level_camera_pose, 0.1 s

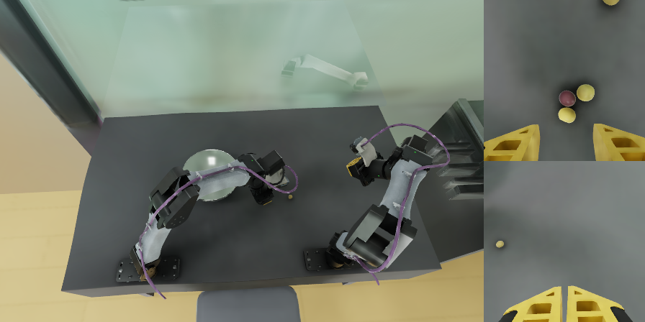R 353 792 451, -47 72 50, 73 0 69, 0. L 77 938 420, 23 97 10, 39 0 -92, 33. Camera 986, 0 86 51, 100 0 0
R588698363453572550573500569000 L519734355523597510539500408033

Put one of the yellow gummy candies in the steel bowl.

L518742354522597510540500408034
